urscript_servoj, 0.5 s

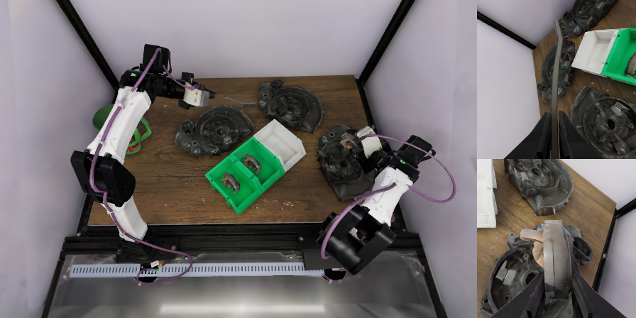R joints -48 61 41 -35 -41 -70, 255 -423 177, 78 11 -61, 40 -84 36, 22. L joints -17 107 108 -51 50 93, 402 51 309, 19 -84 -51, -70 25 -67, 6. Camera -141 -13 916, 46 -1 -89, -6 -100 -2
servoj([-0.8449, 1.0582, 0.7154, -0.6082, -0.7176, -1.2172]) # right
rq_move(188) # right
servoj([-0.2937, 1.8633, 1.8826, -0.8932, 0.8647, 1.6207]) # left
rq_move(237) # left

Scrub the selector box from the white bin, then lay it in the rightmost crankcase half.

servoj([-0.9196, 1.2049, 0.6403, -0.6348, -0.7401, -1.1166]) # right
rq_move(255) # right
servoj([-0.3124, 1.8106, 1.7867, -0.8140, 0.8080, 1.7169]) # left
rq_move(255) # left
